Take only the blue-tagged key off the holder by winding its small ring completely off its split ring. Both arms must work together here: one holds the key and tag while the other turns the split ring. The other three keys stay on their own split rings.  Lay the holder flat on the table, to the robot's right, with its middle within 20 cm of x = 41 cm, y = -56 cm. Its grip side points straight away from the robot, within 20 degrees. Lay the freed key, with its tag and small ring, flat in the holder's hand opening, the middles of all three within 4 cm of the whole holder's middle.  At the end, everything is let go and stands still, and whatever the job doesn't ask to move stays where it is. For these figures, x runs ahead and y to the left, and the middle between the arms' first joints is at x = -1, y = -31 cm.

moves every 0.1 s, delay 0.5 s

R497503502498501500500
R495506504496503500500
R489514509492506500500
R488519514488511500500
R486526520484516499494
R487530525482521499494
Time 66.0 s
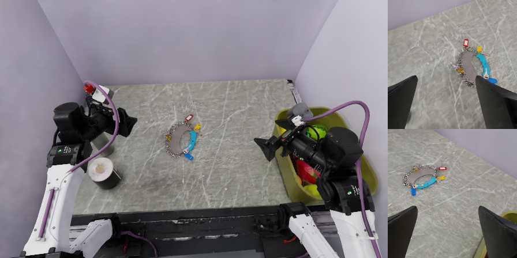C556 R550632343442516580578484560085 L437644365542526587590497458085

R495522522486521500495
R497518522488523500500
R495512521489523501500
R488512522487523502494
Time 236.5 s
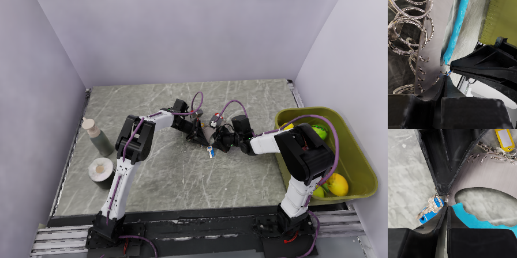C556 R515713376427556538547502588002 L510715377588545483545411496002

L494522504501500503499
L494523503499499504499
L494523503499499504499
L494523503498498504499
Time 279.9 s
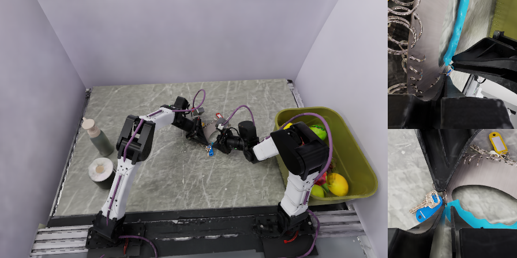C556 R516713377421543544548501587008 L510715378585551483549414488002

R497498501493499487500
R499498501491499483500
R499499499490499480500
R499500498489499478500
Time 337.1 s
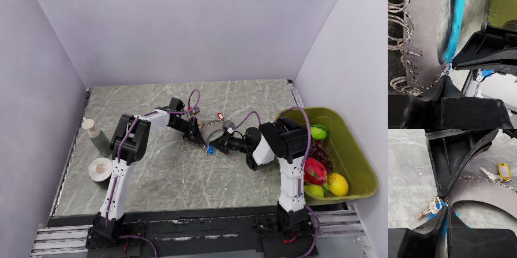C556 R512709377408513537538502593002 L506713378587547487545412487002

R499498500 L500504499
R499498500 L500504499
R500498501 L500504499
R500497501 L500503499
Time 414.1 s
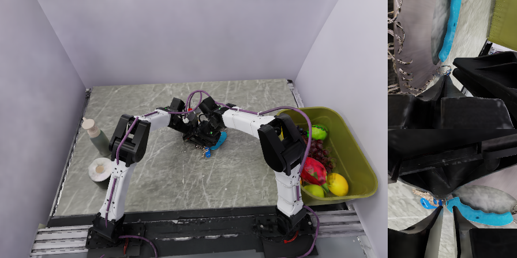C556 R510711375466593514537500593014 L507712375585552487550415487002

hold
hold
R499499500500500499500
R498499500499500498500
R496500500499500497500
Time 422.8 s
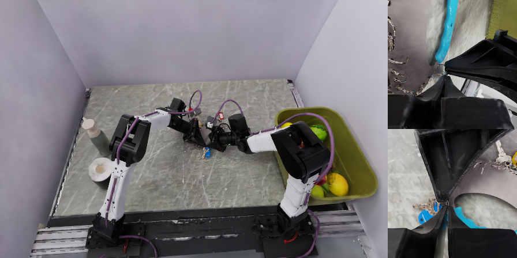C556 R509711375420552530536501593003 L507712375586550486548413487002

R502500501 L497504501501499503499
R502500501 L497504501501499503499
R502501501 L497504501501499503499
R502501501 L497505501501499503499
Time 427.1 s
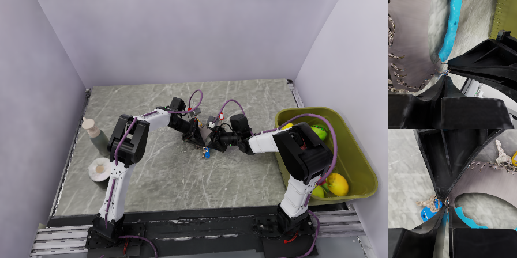C556 R509710374419551530536501593004 L506711374582557490556418487002

R501503501 L501502500499497504499
R501503501 L501502500500498503499
R501503501 L501502500500498503499
R501502501
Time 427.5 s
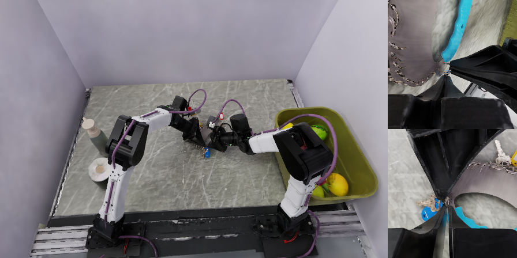C556 R510710374419551530536501593004 L506711374575566495565425490002

R500502501
R500502501
hold
hold
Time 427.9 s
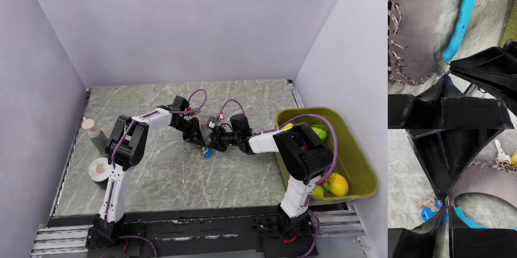C556 R510710374419551530536501593004 L506711374574567496567426491002

hold
L499501500
L498502500
L498503500
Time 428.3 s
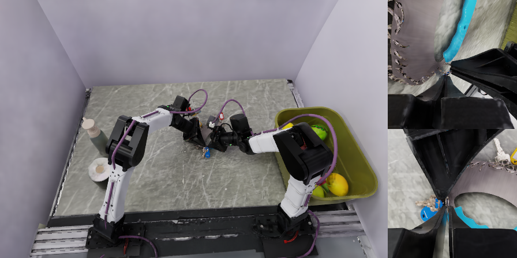C556 R510710375420551531536501593004 L506711374573568497568427492002

L497503500
L497504500
L496504501
L496504501
L496504501
L496503501
L496504501
L496503501
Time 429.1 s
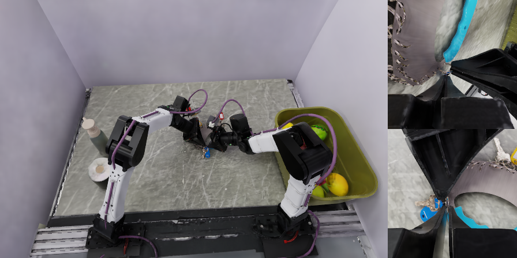C556 R510710375420552530536502593004 L506711374573569497568427492002

L496503501
L497503501
L496503501
L497505501500501498499
L497506501499501496499
L497507501499501495499
L497507501499500494499
L497508501499500493499
R499498501 L497508502499500493499
R499497501 L498506502499500495499
R499496502 L497505502498500496499
R499496502 L497505503
R499496502 L497505503
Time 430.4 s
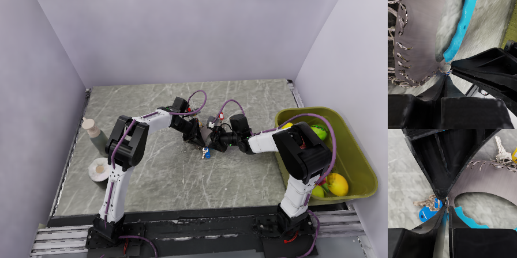C556 R510711374420552530536502593004 L506712374575566497565425491002

R499496502 L497505503
R499496502 L497505503
R499496502 L497505503
R499496502 L497505503
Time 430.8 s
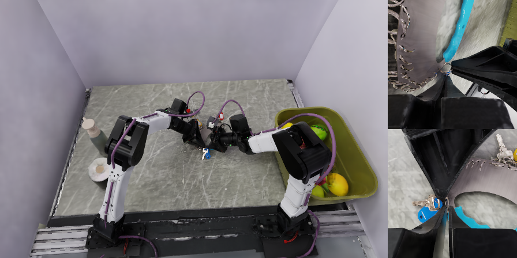C556 R510711374420553530536503593004 L506713374577563497563423491002

R499497502502500501509 L497505503
R499499502 L497505503
R499500501 L498505503
R499501501 L498505502
L498505502
L498505501
L499505501
L499505500
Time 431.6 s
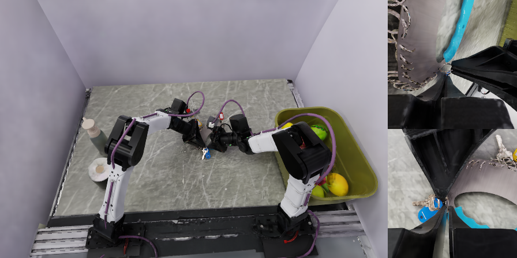C556 R510711375420552530536502593004 L506713374577563497563423491002

R500502499 L499505500
R500502499 L499505500
R500502499 L499505500
R501503498 L500506499
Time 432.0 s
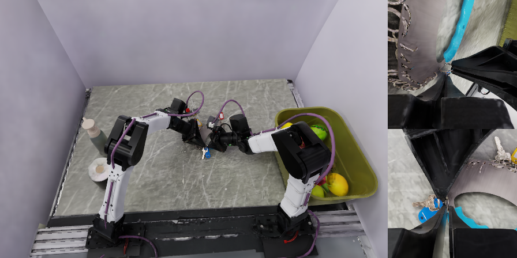C556 R510711375420552530536502593005 L506713375577563498563423491002

R501503497 L500506498
R501503497 L501507498
R501503497 L500507498
R501503497 L501506498
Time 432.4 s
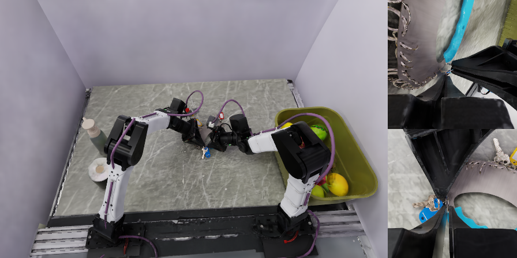C556 R509711376420551531536501593005 L505712375578563498562422491002

R501502497 L500505498
R501501498 L500504499
L500503500
L500503500
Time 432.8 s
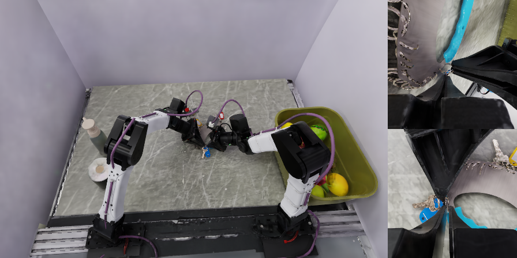C556 R509711376420551531536501593005 L505713375579562497561421491002

L500503500
L500502500
L500502500
L500502500
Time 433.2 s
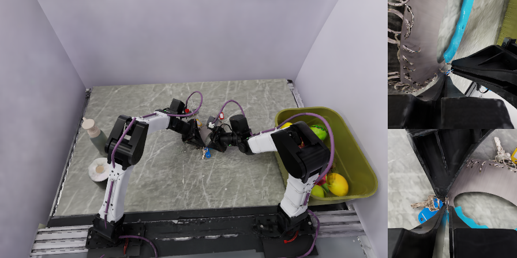C556 R510711375420551531537501593005 L505713375579561496560421492002

R499500499500500499506 L500502500
R498499500 L500502500
R497499500 L500502500
R496498501 L500502500
R496498501 L500502500
R496498501
R496498501
R496497501
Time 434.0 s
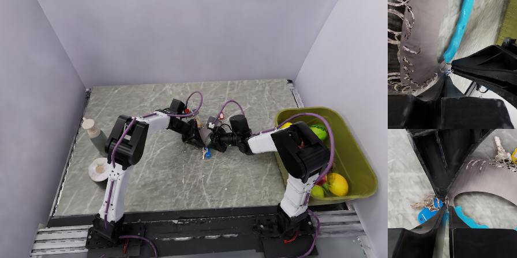C556 R510712375420551531537501593004 L505713375579561496560421492002

R496497501
R496497501
R496497501
R497497501
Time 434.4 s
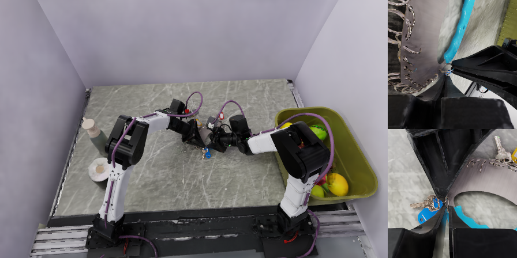C556 R510712375420552531537501593004 L505714375579561496561421492002

R497497501
R497497501
R497497501
R497497501
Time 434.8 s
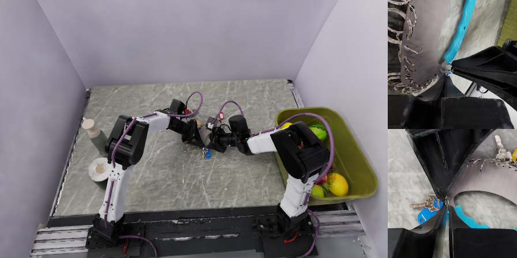C556 R509712375421553531537501593004 L505714375579561496561421493002

R497497501
R498497501
R498497502
R498497501
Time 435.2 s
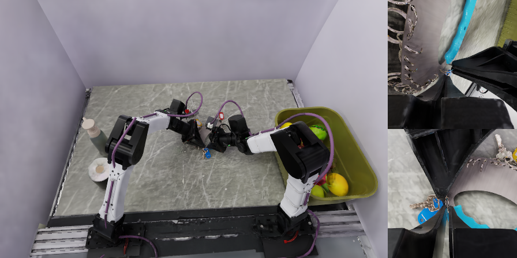C556 R509712375421553531538501593004 L505714375579562496561421493002

R498497502
R498497502
R498497502
R498497501
R498497501
R498497501
R498497501
R498497501
R498497501
R498497501
R498498501
R499496501502499504500 L500499500
R499496501503499506500 L500498500
R499495501504499509500 L500497500
R500494500505499511500 L500497500
R500493499505499512500 L501496499
R500493499506499512500 L501495499
R500492499506499512500 L501495499
R501492499506499512500 L501494499
R501492499505499509500 L501494499
R500492499505499507500 L501494499
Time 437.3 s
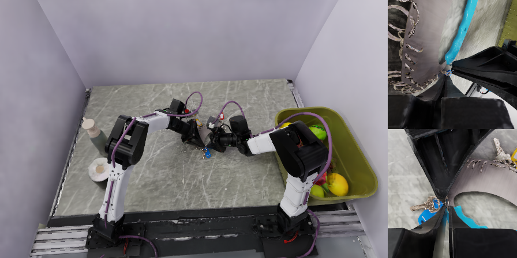C556 R509712375418547533538502593004 L505714375578562497562422493002

R500493499504499505500 L501495498
R501493499504499504500 L501495498
R501493499503499504500 L501495498
R501493498503499503500 L501495498
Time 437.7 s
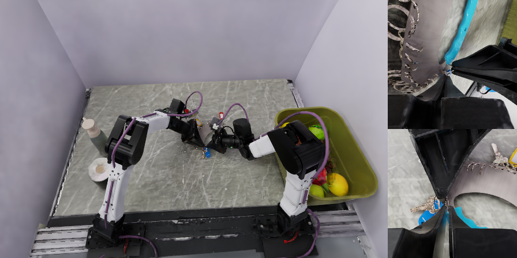C556 R509711375415539534538503592004 L505714375578562497562422493002

R500494498503499503500 L501496499
R500495499502499502500 L501497499
R500496499 L501498499
R500497500
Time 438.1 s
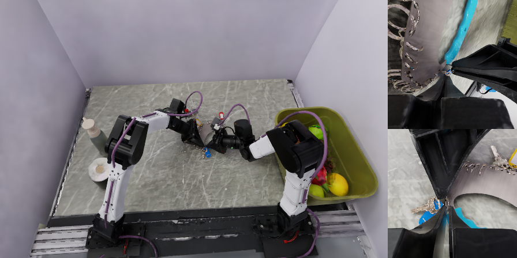C556 R509711376414538534538503592004 L505714375578562497562422493002

R500498500
hold
hold
hold
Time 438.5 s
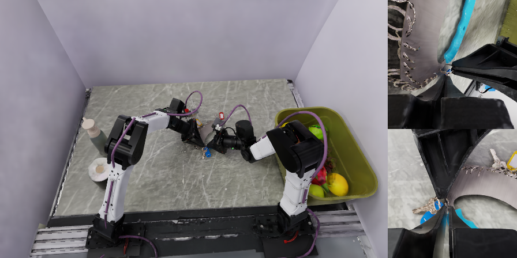C556 R509710375413535534537502593004 L505713375579562496561421493002

R500499499500500500490
hold
hold
hold
hold
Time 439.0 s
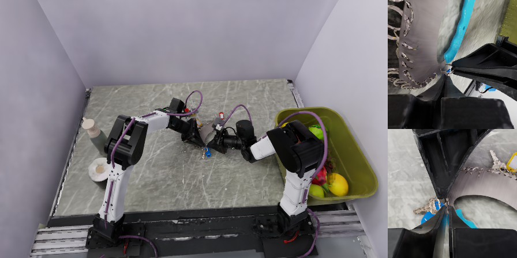C556 R509710375413535534537502593004 L505713375579562497561421493002

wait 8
R500499501502500502497
R500499501503500505497 L499501501501500498499
R500498501504500508497
R499498502505500510497 L498501502500499496499
R499499503505499511497 L498502503500499496499
R499499504506499512497 L497503503500499496499
R498498504506499512497 L497502503499499496499
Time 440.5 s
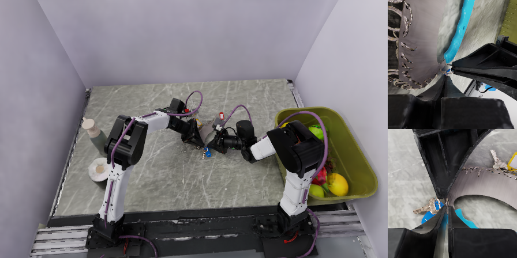C556 R510710375413534534537502593003 L505713374579562496561421492002

R498497504507499512497 L496502504498499495499
R498496504506500509497 L497501503498499496499
R498496504505500507497 L497501503498499496499
R499497503504500504497 L498501502498499497499
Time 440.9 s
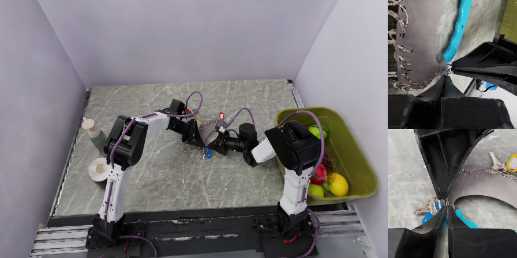C556 R510710374410527535537503593003 L506713374580560496560420491002

R499498504503500503497 L498502502498498498499
R499499503503500502497 L498503502
R499500503503500502497 L498504502
R499500503503500502497 L498503502
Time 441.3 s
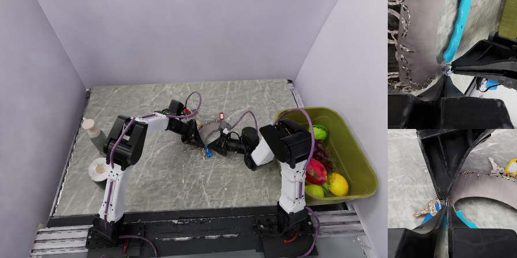C556 R510709374409518536537503593003 L505713374581558497558419490002

R500500503 L499503501
R500500502 L499503501
L500503500
L499503500
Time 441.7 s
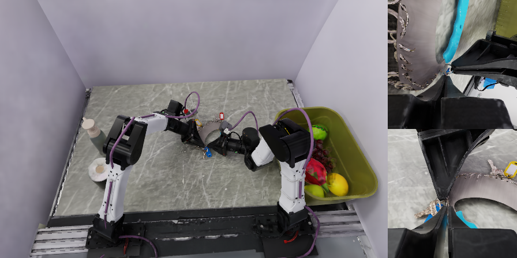C556 R510709374408517536537503593003 L505712374583556497556417491002

L499503500
L499503500
L500503500
L500503500
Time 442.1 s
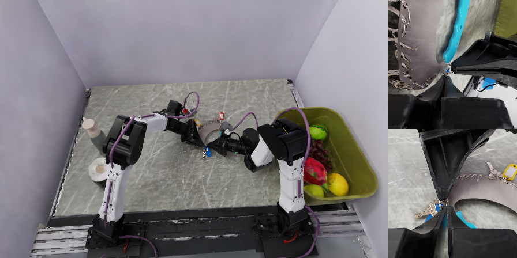C556 R510709375408514536537502593003 L505712375583556497556417492002

L500502499
L500502499
L500502499
L500502499
L500502499
L500502499
L500502499
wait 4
L500501500
L500501501
L500500502
L500499503
R500498501 L501498504
R500498501 L501497505
R500498501 L500497505
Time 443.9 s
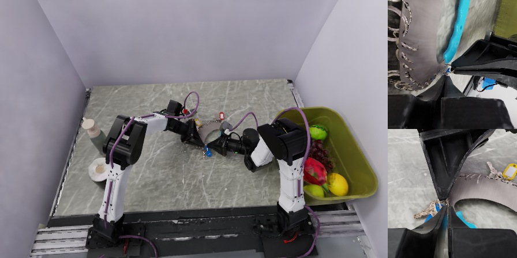C556 R510709375408515536537502593003 L505713375583556497555417492002

R499497500 L500497504
R499497500 L500497504
R499498500 L500497504
R499498500 L500497504
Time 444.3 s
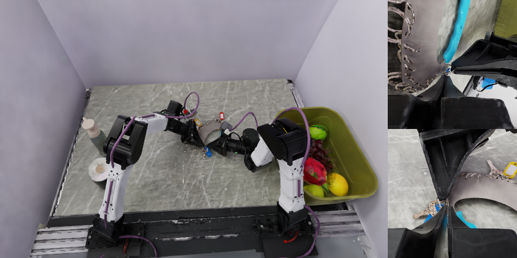C556 R510709375408515536537503593003 L505713375583556497555417493002

R499498500 L500497504
R499498500 L500497504
R499498500 L500497503
R499498500 L500496504
R499498500 L500495504
R499498500 L500494503
L500493503
L500493503
L500493503
L500493503
L500493503
L500493503
L500494503
L500494503
L500494503
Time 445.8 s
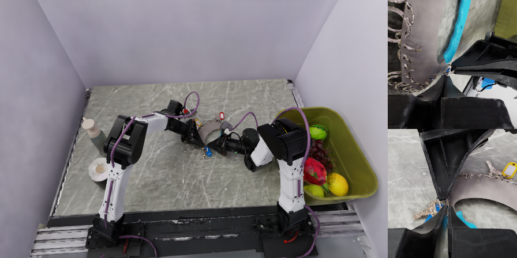C556 R510709375408515537537502593003 L505713375583556496555417493002

R500500500 L500494503
R500502500 L500494503
R500503500 L500495502
R500505500 L500497502
R500506499 L500498501
R500507499 L499499500
R500507499 L499500499
R500507499 L499501499
R501506499
R501506499
R501506499
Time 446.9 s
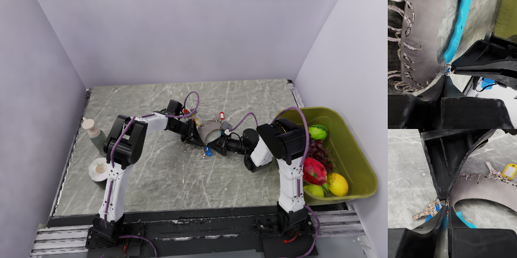C556 R510709375408513537537501593003 L505713376583556497556417493002

R500505499
R501505499
R501505499
R501504499
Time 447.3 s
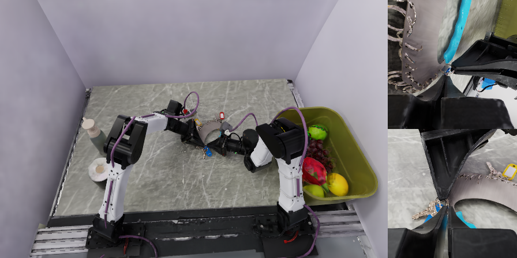C556 R510710375408513537537501593003 L505713375583556497556417493002

R501504499
R501504500
R501504500
R501505499
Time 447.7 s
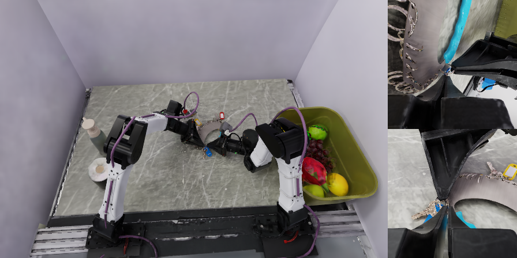C556 R509710375408513536536501593003 L505714375583556497556417493002

R501506499
R501507500 L500499499
R501507500 L501499500
R501506500 L501499500
R502506500 L501499500
R502505500 L501499499
R502505500 L502498499
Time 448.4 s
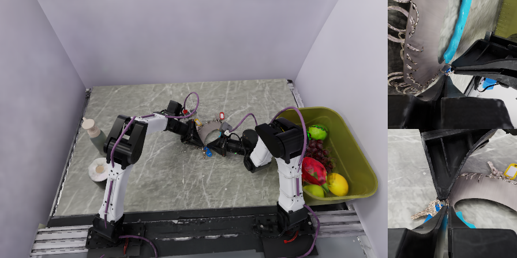C556 R509710375408513536536501593003 L504714375583556497556417493002

R502505500 L501498500
R502505500 L502498500
R502505500 L502498500
R502505499 L501498500
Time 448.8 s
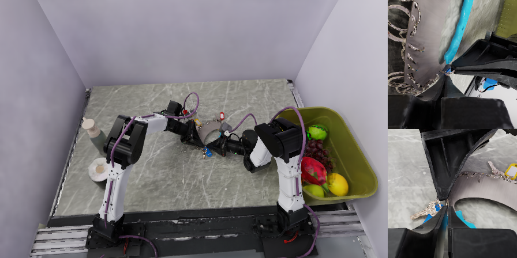C556 R509711375407513536536501593003 L504714375582557497556418493002

R502505499 L501498500
R502504499
R501504499
R501504499
R501504499
R501504499
R501504499
R501504499
R501504499
R501504499
R501504499
R501504499
R501503499
R501503499
R501503499
R501503499
R501503499
R501503499
R501503499
R501503499 L501498500
R501502499 L502498500
R501502499 L502498499
R501502499 L502498499
R501501499 L502498499
L502497499
R501501499499500499514 L502497499
R501501499499500499511 L502497499
R501501499499500500510 L502497499
R499500496 L502497499
R499499496 L502497500
R499499496 L502497500
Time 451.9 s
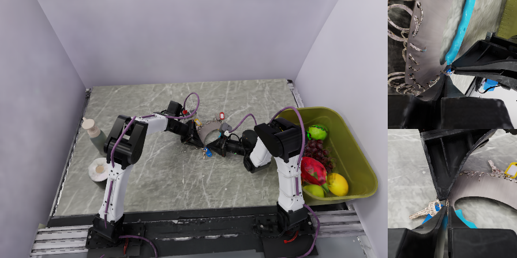C556 R509711375408513536536501593004 L504715375582558498557418493002

R499499496 L502497500
R499499497 L502497500
R499499497497498494500 L501497500
R498499498494498487500 L501497500
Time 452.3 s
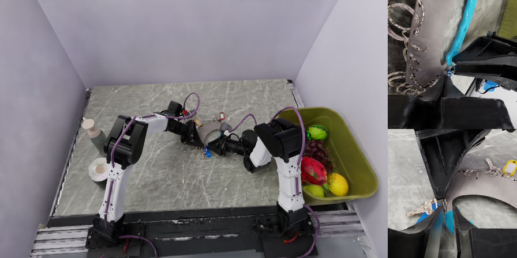C556 R510712376408514538538501592014 L504715375582558498558419493002

R498500498492498481500 L501497500500501498499
R496499501492499478500 L501497500
R495499505493499477500
R496500505493499476500 L500500501501500499499
R498501504493499476500
R499500503493499475500
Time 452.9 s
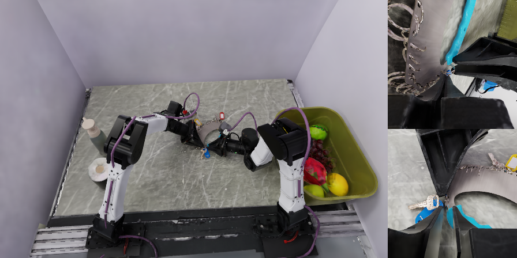C556 R511712374410525536538504592014 L505715375582557497557418493002

R498499503493499475500
R498498503493499475500
R497497503493499475500
R497497504493499476500
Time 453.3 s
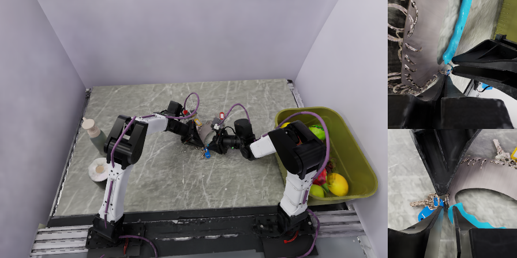C556 R510712375418547532538504592014 L505714375583556497556417493002

R496499505493499476500
R497505504491499475500
R498508502490499475500
R498507502491499475500
